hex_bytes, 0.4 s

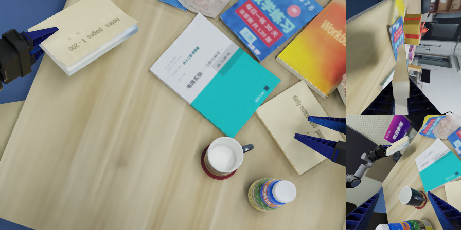R 251 779 154, -86 33 39, 50 72 48, 97. L -258 856 377, 64 33 69, 21 -94 26, 19. Camera 1010, 0 98 22, 100 0 0

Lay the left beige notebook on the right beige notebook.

7F77EB82489486D95B1355E68D589B78A65084BFFF
